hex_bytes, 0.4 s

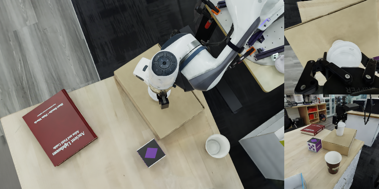R 59 1200 264, 0 100 0, 26 0 -96, 88. Camera 1350, 0 98 20, 100 0 0

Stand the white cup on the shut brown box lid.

9677FE66E800800800000
